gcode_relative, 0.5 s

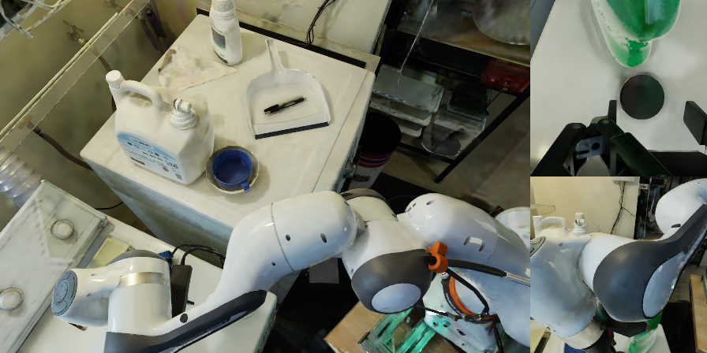R 396 548 96, -28 -27 -92, -71 71 1, 65. Camera 222 453 969, 35 -30 -89, -65 -76 0

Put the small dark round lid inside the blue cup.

G91 G1 X-3.2 Y-5.7 Z-29.3 A0.0 B0.0 C0.0 S65.6
